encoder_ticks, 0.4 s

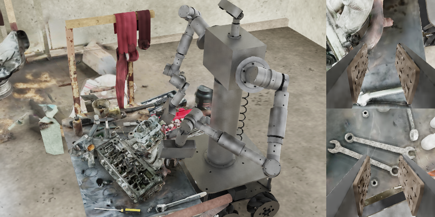R joints 128 -115 -124 -91 -12 108 77, 337 -61 85, 47 -18 -87, -38 -92 -2, 29. L joints 68 68 -67 -112 -59 84 49, 397 306 156, 7 -34 -94, -97 19 -14, 28. Camera 869 1469 1317, -29 -77 -56, -94 35 0
3499,738,634,1015,1908,3277,2919,29,2816,2818,1288,779,1377,3006,2605,28

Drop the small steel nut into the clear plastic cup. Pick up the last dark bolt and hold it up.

3496,719,588,1064,1911,3228,2921,28,2733,2788,1273,1008,1287,3019,2974,27
